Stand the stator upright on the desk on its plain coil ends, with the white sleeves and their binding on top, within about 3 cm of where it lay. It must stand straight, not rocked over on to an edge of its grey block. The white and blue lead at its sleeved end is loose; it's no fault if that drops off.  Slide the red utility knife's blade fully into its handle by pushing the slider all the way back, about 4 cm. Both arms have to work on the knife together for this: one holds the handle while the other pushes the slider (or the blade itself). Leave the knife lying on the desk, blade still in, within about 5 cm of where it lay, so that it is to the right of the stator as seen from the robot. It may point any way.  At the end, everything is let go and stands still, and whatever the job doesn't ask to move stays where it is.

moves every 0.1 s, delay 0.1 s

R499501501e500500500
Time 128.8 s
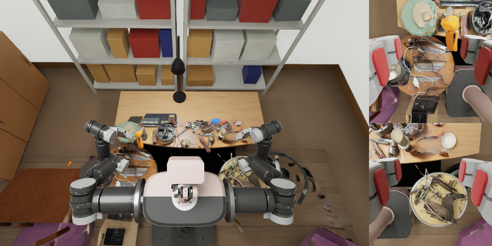C563 R605797378502596528600499499103e602754328 L399797377501596529600500497103e400754326

R496502503e500502499
R494504505501499501500e501503497
R491507508502498502500e501506495
R488510510502498503500e501507494
R485512512501498503500e502508493
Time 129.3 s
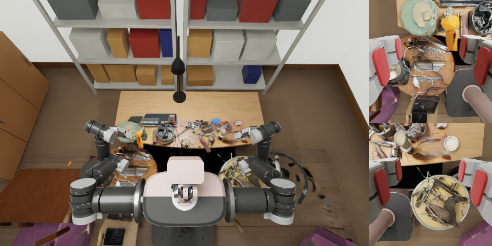C563 R602799382499595531600501501106e603756326 L399797377501596529600500497104e400754326

R483514513501498504500e503509492
R480516514502497505500e503511490
R476518514503497505500e504513488
R473520514503497506500e504513486
R470522513502497507500e504513485
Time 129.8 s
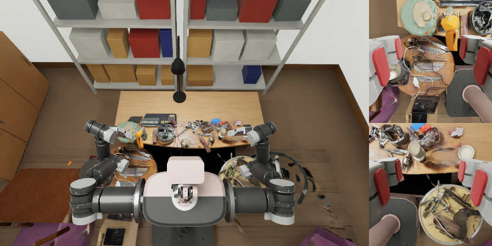C563 R590807390488593536599510506106e605761320 L399797377501596529600500497104e400754326

R467523512502498508500e505513484
R464523510502498509500e505514482
R462524508502498510500e505514481
R460525506502498511500e506514479
R459525503502499511500e506514478
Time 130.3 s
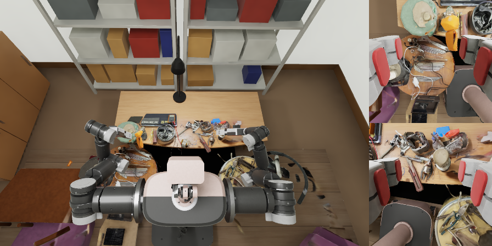C563 R571819396471587539596527511106e608768311 L399797377501596529600500497104e400754326

R459525500501500512500e506513477
R458523497501500513500e506512476
R459522495500501514500e506511475
R460521493500502514500e506510475
R463519491500503515500e506509473
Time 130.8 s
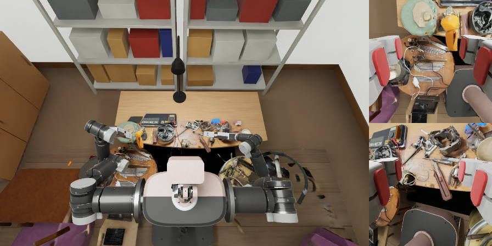C563 R549829396451576542586549511106e611774298 L399797377501596529600500497104e400754326

R465518489499504515500e507508473
R469516488498505515500e507506473
R473514487498506515500e506505472
R478513487498508515500e506504471
R483512487498508514500e507503471
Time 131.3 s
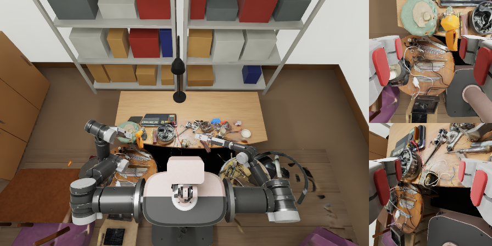C563 R533836391436560548569572502106e615778284 L399797377501596529600500497104e400754326

R488512486498509513500e507501472
R493510487498510513500e506500472
R498511486497510512500e506499473
R504511487497511512500e506498475
R508511487497512511500e506497475
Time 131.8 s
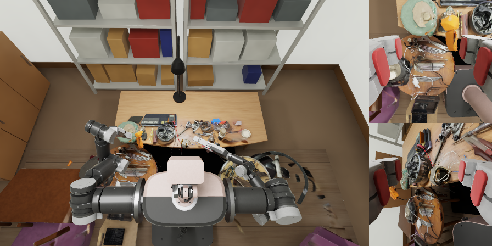C563 R530840385433546558549586488106e619778270 L399797377501596529600500497105e400754326

R512512487497512509500e505496476
R515512485498511508500e505496477
R519511486498512508500e505495478
R521512486497512507500e504494480
R522512485497511506500e504494482
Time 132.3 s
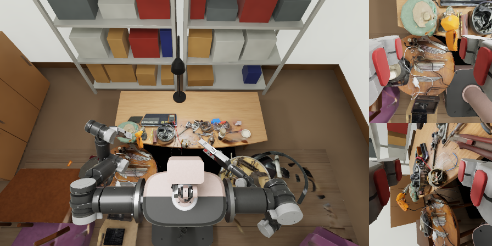C563 R539845379441539571531592476106e622775258 L399797377501596529600500497105e400754326

R523510486497510505500e505494484
R523510485498509504500e504494485
R522509486498509503500e503495486
R520510486498508502500e502495488
R519507489499508503500e502496490
